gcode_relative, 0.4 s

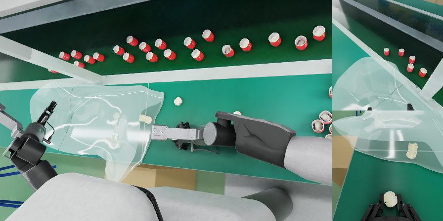R 217 246 14, 0 80 -60, 100 0 0, 24. L 263 667 205, 51 57 -64, 75 -67 0, 70. Camera 155 -208 866, 15 50 -85, 9 -87 -49

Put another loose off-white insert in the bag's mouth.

T1 G91 G1 X-10.8 Y48.8 Z15.8 A1.8 B0.3 C5.8 S13.6
